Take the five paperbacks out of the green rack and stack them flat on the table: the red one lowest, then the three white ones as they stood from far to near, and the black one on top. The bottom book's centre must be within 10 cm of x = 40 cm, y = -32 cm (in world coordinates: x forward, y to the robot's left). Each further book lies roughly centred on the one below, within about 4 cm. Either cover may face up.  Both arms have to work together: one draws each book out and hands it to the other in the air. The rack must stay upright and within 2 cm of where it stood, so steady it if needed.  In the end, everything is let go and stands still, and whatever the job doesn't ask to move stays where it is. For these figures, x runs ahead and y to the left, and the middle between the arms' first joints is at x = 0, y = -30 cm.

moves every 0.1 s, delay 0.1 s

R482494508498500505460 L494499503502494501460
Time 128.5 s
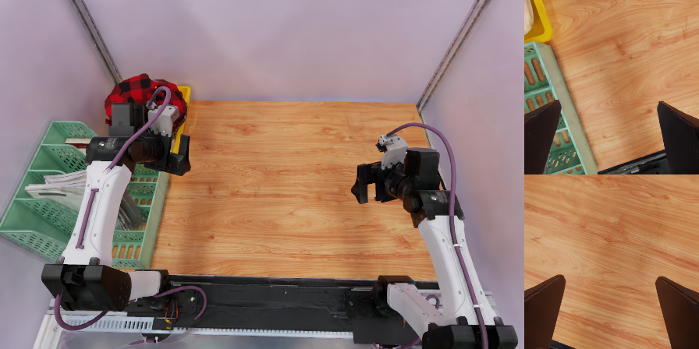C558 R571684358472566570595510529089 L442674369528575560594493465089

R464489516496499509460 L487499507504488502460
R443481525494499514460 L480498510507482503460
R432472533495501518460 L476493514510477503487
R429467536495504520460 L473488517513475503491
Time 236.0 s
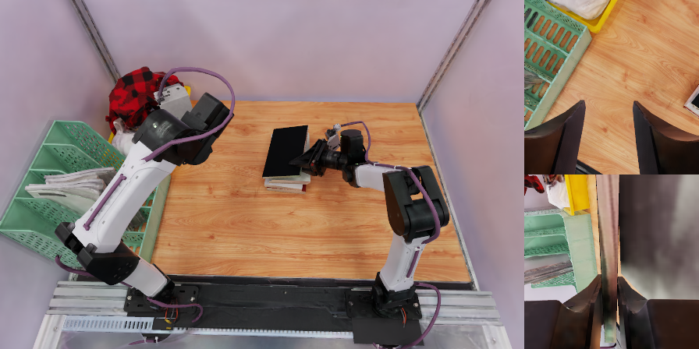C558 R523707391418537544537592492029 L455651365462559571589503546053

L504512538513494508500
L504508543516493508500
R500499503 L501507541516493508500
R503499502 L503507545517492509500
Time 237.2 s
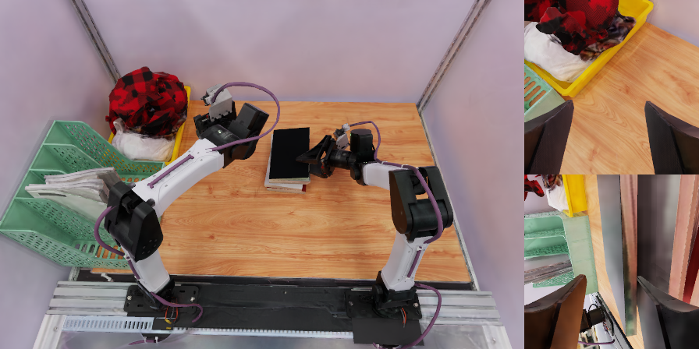C558 R530708392418538544537592490048 L463668398440521577580507560064

R519480487 L494498521511491504500
R515471486 L492491509508494501500
R509460486 L490487503506495500500
R505449491 L490492501503496500500
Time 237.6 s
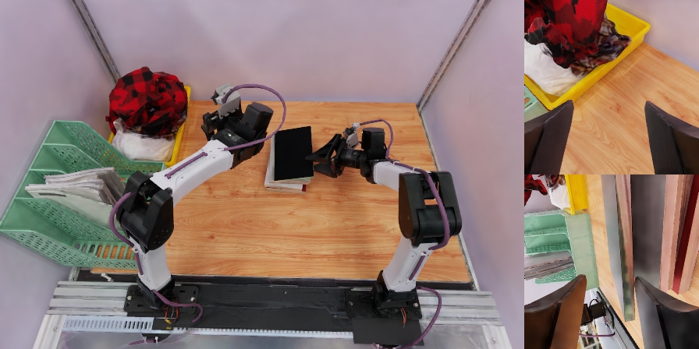C558 R537703390419538544537592489048 L464670405435511575576504565064

R501450495 L490495500501497500500
R511460492500505500500 L491496500501497500500
R523472488498512500500 L492497500
R532481487497518500500 L494497500
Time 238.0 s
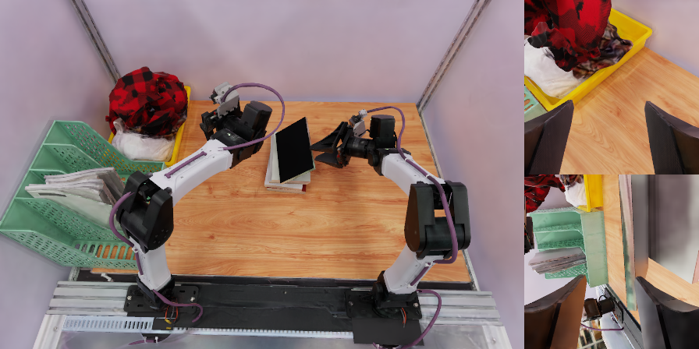C558 R539689390419536546537593493048 L463669406433510574575503567064

R533489488496520500500 L497497500
R528498492494519500500 L499498499
R519505496493514499500 L500498499
R516507498494513499500 L500498499
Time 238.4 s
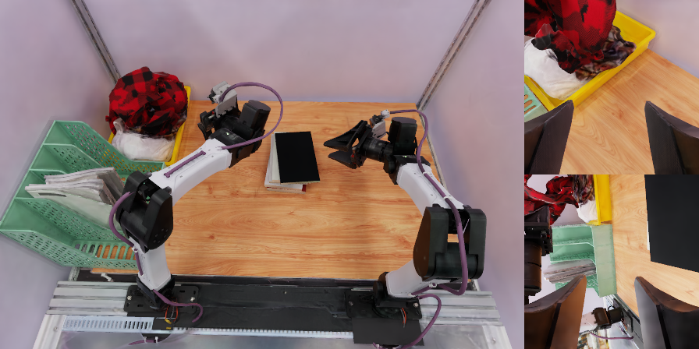C558 R547681387425534557535593490048 L461669406432510573574503568064

R515507498494512499500 L500498499
R516506497495512499500 L500498499
R515505497495511499500 L500498499
R514506497495511499500 L500498499
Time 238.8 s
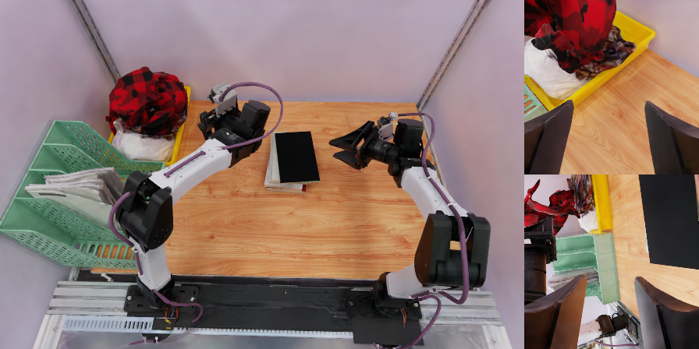C558 R551679387430534562534593486048 L461669406432510573574503568064

R513508496495510500500 L500498499
R513509496495510500500
R512509497495510499500
R509509498496508499500
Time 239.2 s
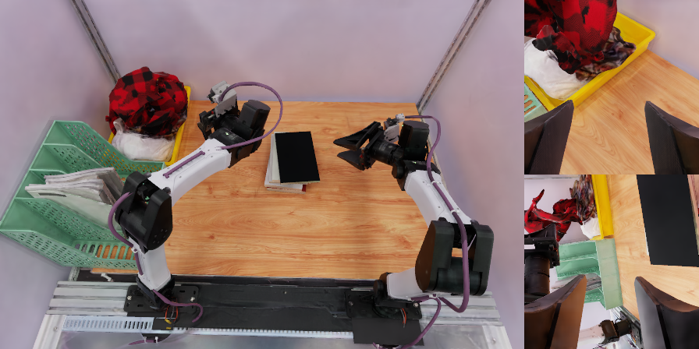C558 R553678386433534566532593484048 L461668406433510573574503568064

R507509498496507499500
R506511498495506499500
R506512499495506499500
R505512499495505499500
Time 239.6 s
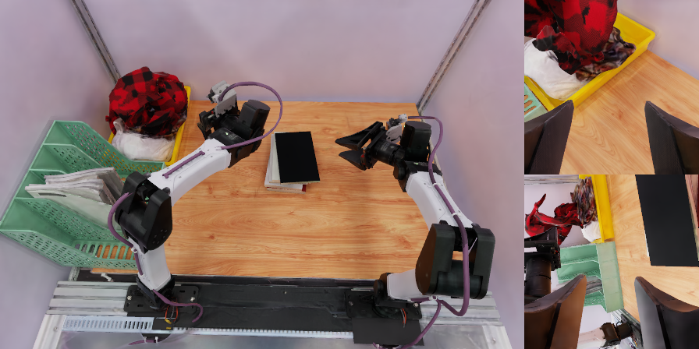C558 R554678386434535567532593484048 L461668406433510573574503568064

R505511499496505499500
R504510499496505500500
R503507499497503500500
R502502500
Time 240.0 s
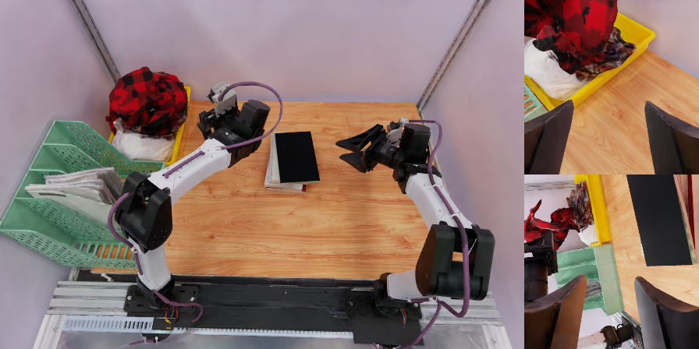C558 R555680385437537568532592479048 L461668405433510573574503568064

hold
hold
R499498500
R499498500
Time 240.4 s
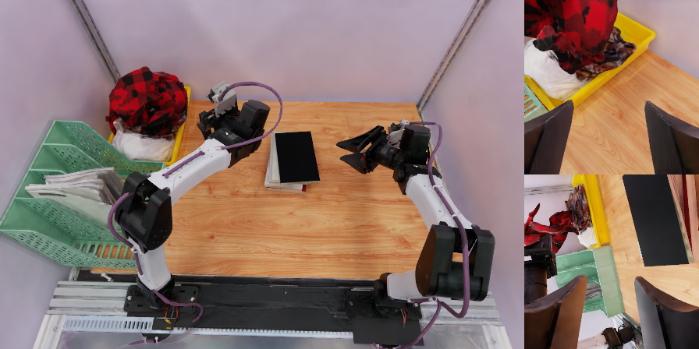C558 R556681385438538568532592478048 L461668405432510573574503568064

R499498500
R499498500
R499498500
R499498500
R499498500
R499498500 L501501505494500507460
R499498500 L501502508487500514460
R499498500 L501503516475500527460
L501505523465499538474
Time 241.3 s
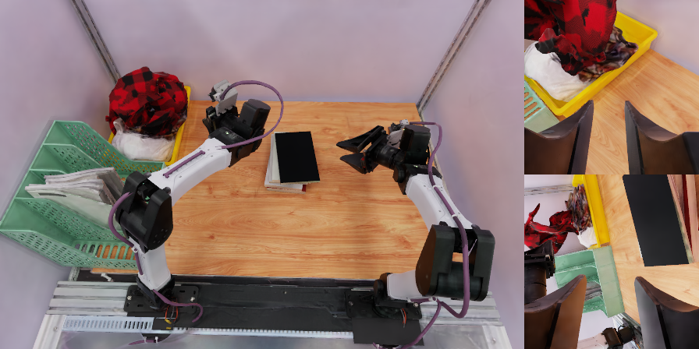C558 R556681385438538568532592478048 L462668406432510573574509567024

L499509527456498546479
L496510526450497550492
L494507525448497551500
L493504522446497551500
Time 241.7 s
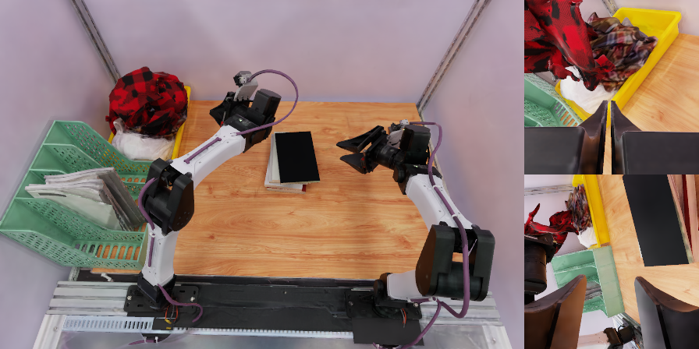C558 R556681385438538568532592478048 L463670414429509570561557555000

L488504517453496544500
L485503514460495536500
L478504512468494529500
L474503512473493524500
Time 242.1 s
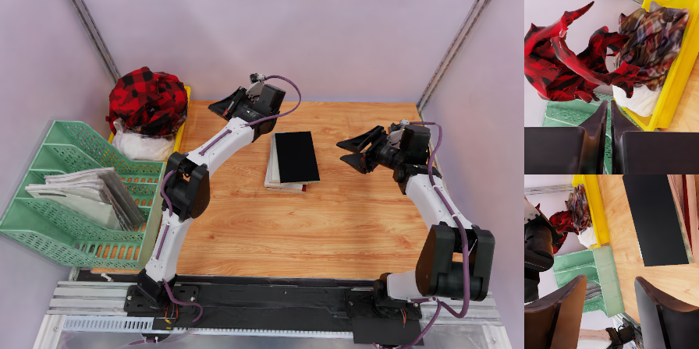C558 R556681385438538568532592478048 L461672419424508565531592524000

L472505513475492521500
L473507515478492519500
L473508517482492515500
L472508516485493512500
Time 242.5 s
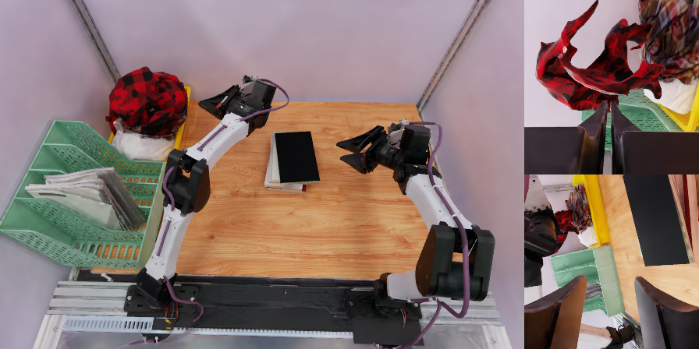C558 R556681385438538568532592478048 L452673423419508558512599504000

L474504517491494508500
L476503517496494504500
L478504516498495503500
L479508516499496502500
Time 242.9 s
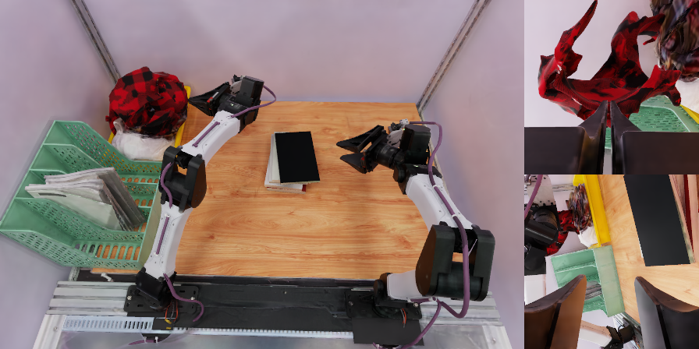C558 R556681385438538568532592478048 L444673426415507553505600495000

L486508514499497501500
L492508510
L498510508
L501509506
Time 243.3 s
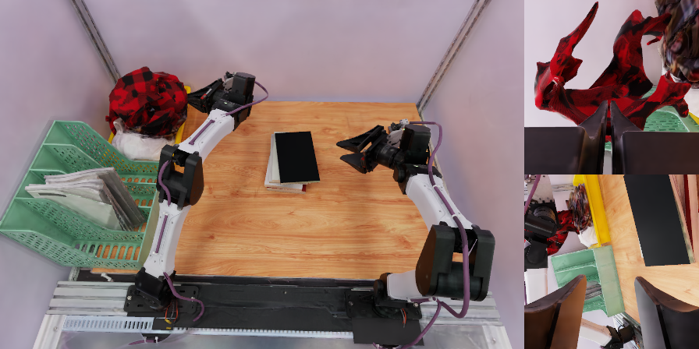C558 R556681385438538568532592478048 L439673428414506550504600495000

L501507506
L501506506
L501506505
L500506503
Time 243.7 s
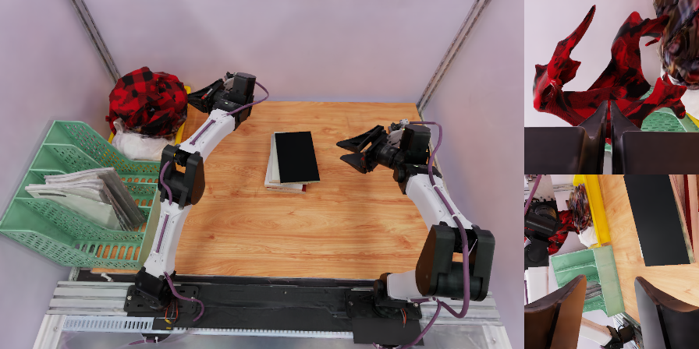C558 R556681385438538568532592478048 L439674429414506550504600495000

L499503501
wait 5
L499499497
L499499494
L499499490
L498499487
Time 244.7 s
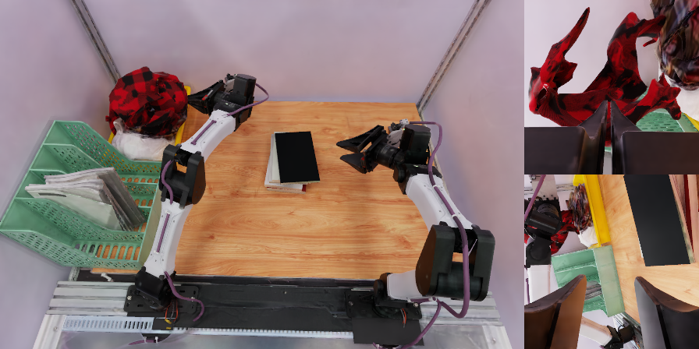C558 R556681385438538568532592478048 L439676429413507550503600493000

L498494484
L499486483505500498500
L500481485507500497500
L501482486507500497500
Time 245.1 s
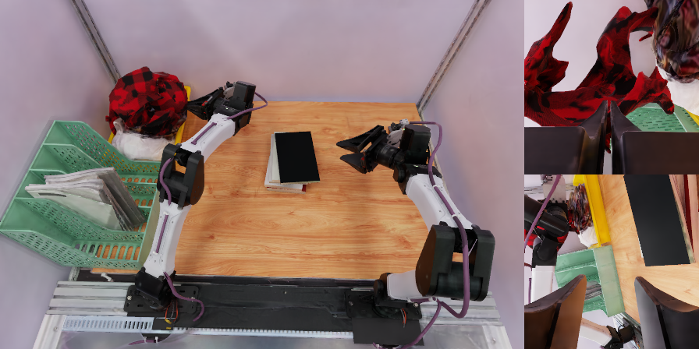C558 R556681385438538568532592478048 L438679427413507549501599488000

L501485485506500498500
L501489485504500499500
L501489485504500499500
L501487485506500498500
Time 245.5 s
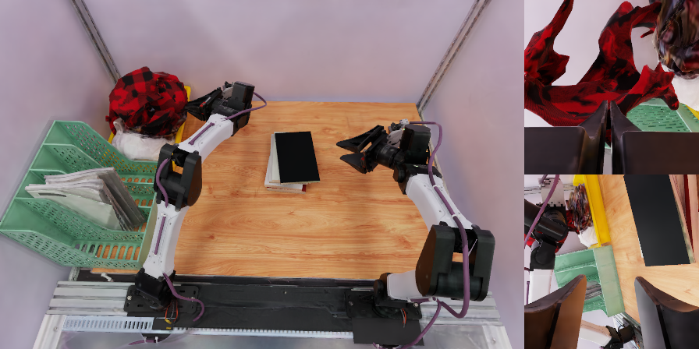C558 R556681385438538568532592478048 L437678425413507549502599488000

L502485487507500498500
L502485489507500498500
L503485491507500497500
L504485492506500498500
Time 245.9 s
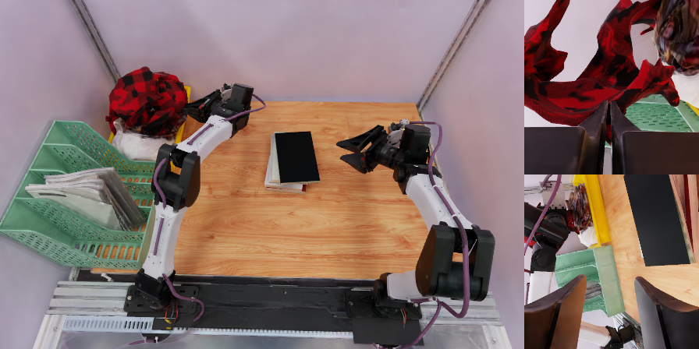C558 R556681385438538568532592478048 L437678423413507549502599489000

L504486492506500498500
L504485493506500498500
L504486493506500498500
L504489494504500499500
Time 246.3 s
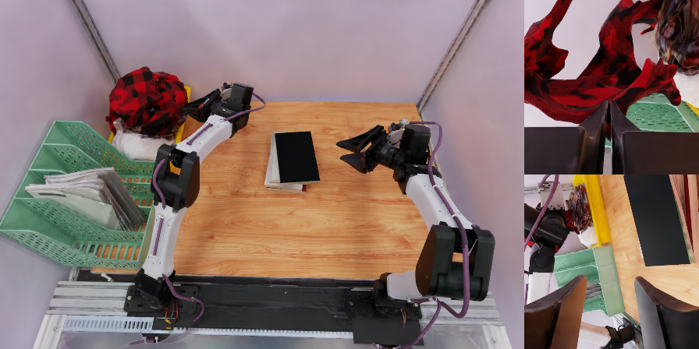C558 R556680385438538568532592478048 L437677423413507549503600491000

L502495496
L500502498
L499506500
L499506500
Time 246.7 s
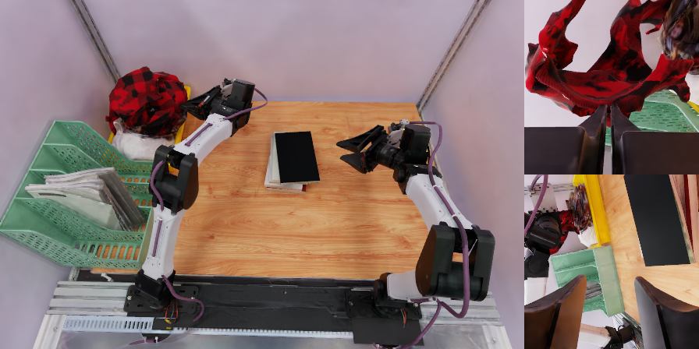C558 R556680385438538568532592478048 L438674421414507550505600495000

L499505501
L499504501
L499504501
L499504501
L499504501
L499503502
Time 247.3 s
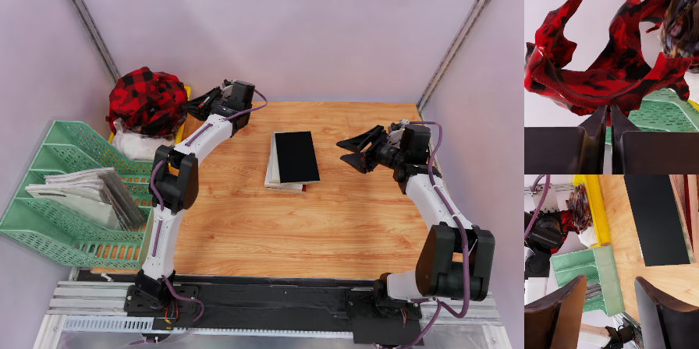C558 R556680385438538568532592478048 L438674421413506550504600494000

L500502502
L500502502
L501502514500502500500
L502502526
L503503536500504500500
L502504543499506500500
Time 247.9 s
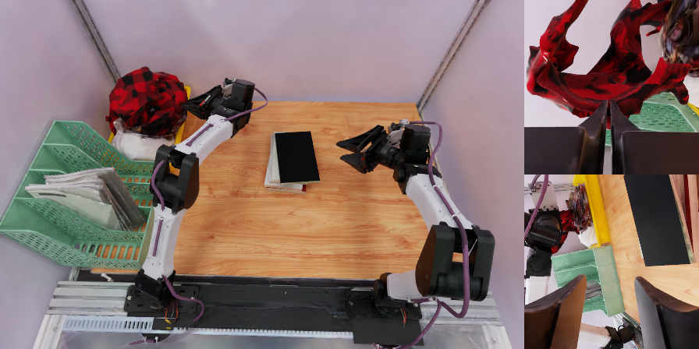C558 R556680385438538568532592478048 L439674424414506550504600495000

L492500540499507500500
L485494535500508499500
L480491524501506499500
L479491517502505498500
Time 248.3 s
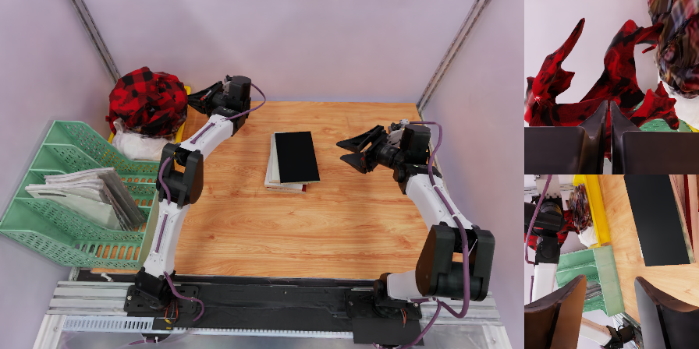C558 R556680385438538568532592478048 L437677432415506552502600492000

L486494505502502499500
L492496496501500499500
L497495490
L498488486502499498500
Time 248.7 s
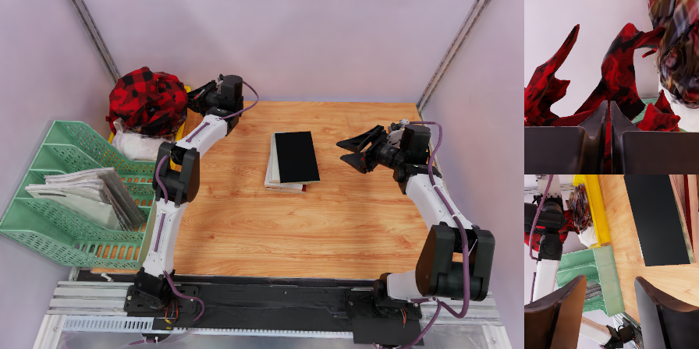C558 R556680385438538568532592478048 L432679434414506551502600491000

L497484484503499498500
L497480483504498498500
L496481483504499498500
L498483484504499498500
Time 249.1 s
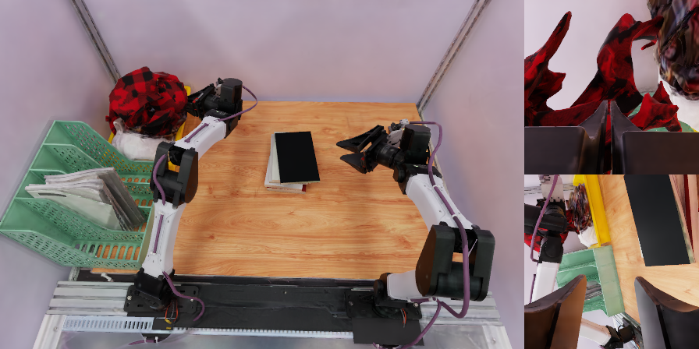C558 R556680385438538568532592478048 L431679430413506549502600490000

L499485486504500498500
L500485487504500498500
L501486487503500498500
L501485488504500498500
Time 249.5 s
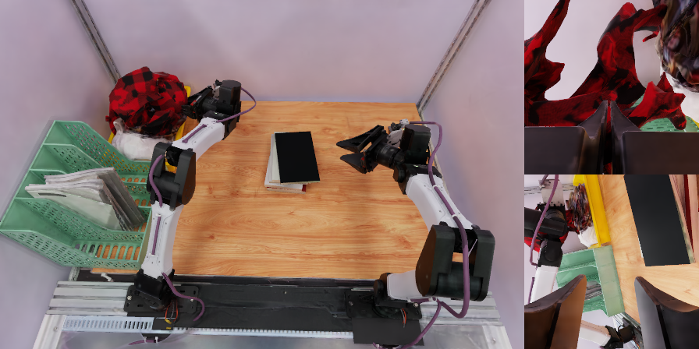C558 R556680385438538568532592478048 L430679427412506548502600491000

L502485490503500498500
L502485492503501498500
L503486495503501498500
L503485496503502498500
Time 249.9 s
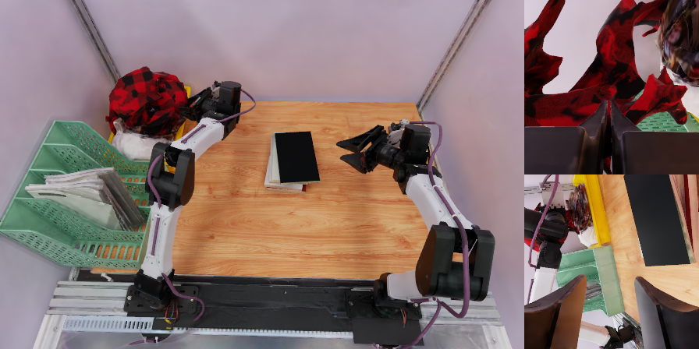C558 R556680385438538568532592478048 L430679425412506547502600491000

L503484496503502498500
L503484496503502498500
L503485497503502498500
L502490498
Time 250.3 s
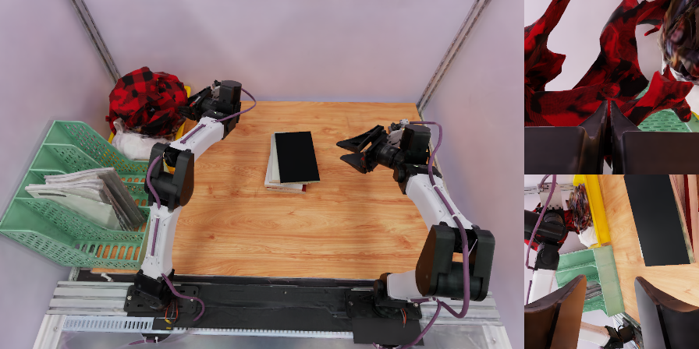C558 R556680385438538568532592478048 L430676424412506547503600493000

L501498501
L500503503
L500505503
L500505503
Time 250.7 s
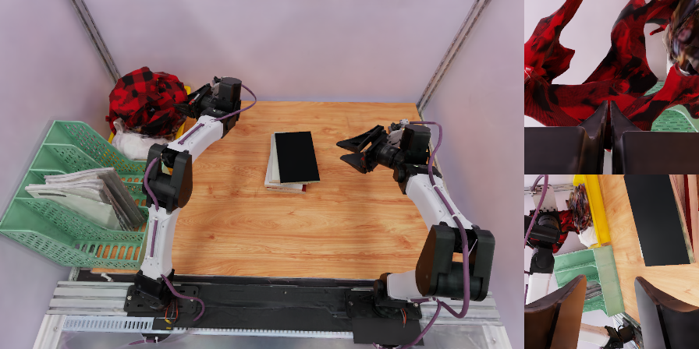C558 R556680385438538568532592478048 L430674423412506548504600495000

L500505503
L500504503
L500504502
L500504502
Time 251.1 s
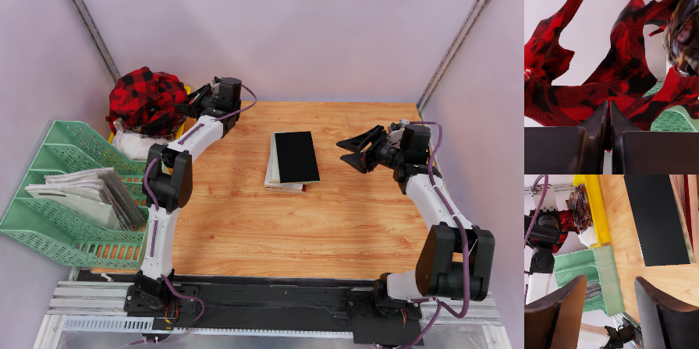C558 R556680385438538568532592478048 L430674424413506548504600494000

L500503502
L500503501
L494503503500499501500
L488503505500498501500
L484503504
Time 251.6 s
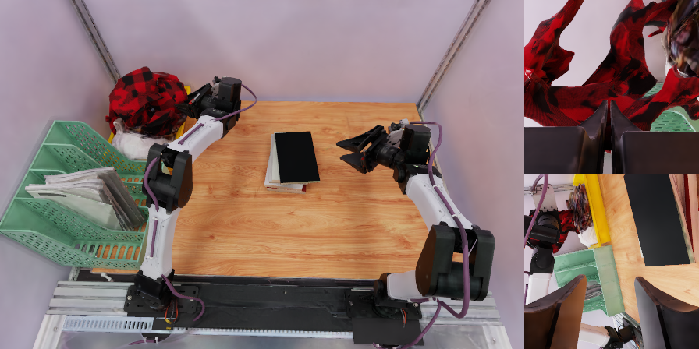C558 R556680385438538568532592478048 L431674424413506549505600495000

L483505502499497501500
L484506496498497501500
L488504491498497501500
L492503492
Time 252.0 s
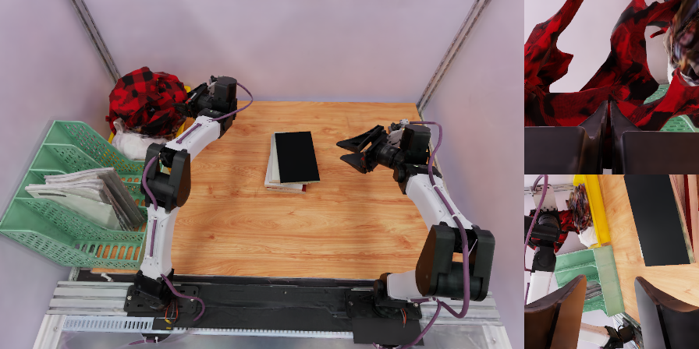C558 R556680385438538568532592478048 L427675424412506547504600494000

L494498489
L494492488502498499500
L494491486503498499500
L494488485504498499500
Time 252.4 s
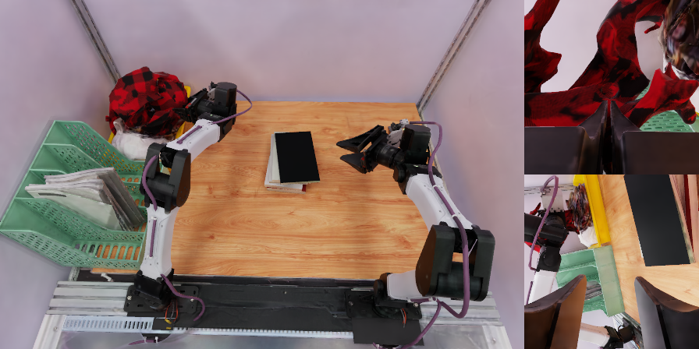C558 R556680385438538568532592478048 L427678423412507547503599490000

L494487483504498499500
L495486484504498499500
L496486487505498499500
L496487490505498499500
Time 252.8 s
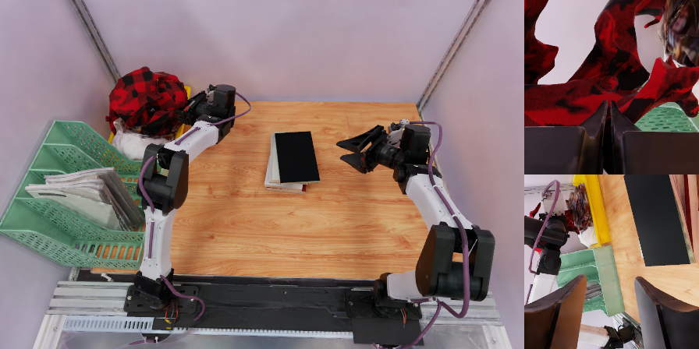C558 R556680385438538568532592478048 L426678420412507547503599490000

L496488491504498499500
L496488492504498499500
L496488493504498499500
L496487493504498499500
